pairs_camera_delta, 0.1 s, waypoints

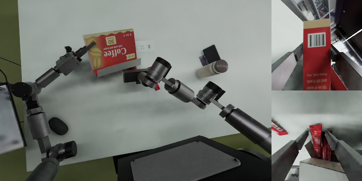R -6 -113 725, -18 -29 94, -98 12 -15, 42. L -203 -213 579, 71 -68 19, 52 32 -79, 45. Base. Camera 723, 13 -9 -99

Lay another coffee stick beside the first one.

R: position x=-2 y=+0 z=+0 rotation rx=+0.1 ry=+0.5 rz=-0.4 grip=-42 | L: position x=+3 y=+1 z=+1 rotation rx=+0.0 ry=+0.0 rz=+0.3 grip=-7 | base forward=+0 left=+0 turn_left=+0.0
